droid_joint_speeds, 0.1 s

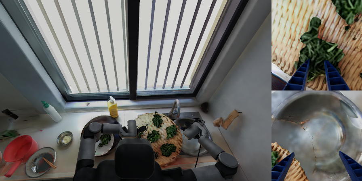R joints -25 -93 33 -104 -61 61 -21, 396 -515 298, 35 -32 -88, -61 -79 4, 100. L joints -87 30 -84 -92 -108 -70 -123, 375 -36 242, 17 -11 -98, -79 -61 -6, 31. Camera -91 -27 1367, 69 -1 -73, 0 -100 1

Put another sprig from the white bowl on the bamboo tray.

[0.00, 0.00, 0.00, 0.00, 0.00, 0.00, 0.00, 0.02, 0.00, 0.01, -0.02, -0.01, 0.00, 0.01, 0.00, 0.74]
